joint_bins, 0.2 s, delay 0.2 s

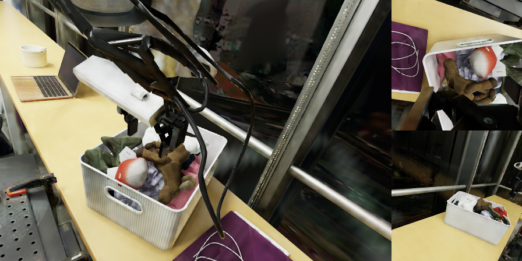R joints -2 -6 -11 -135 11 133 -43, 499 -83 279, 10 14 -98, -38 92 9, 81. Camera 302 -410 540, 61 63 -48, 78 -59 22

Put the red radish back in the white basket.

129 128 127 128 129 127 128 228
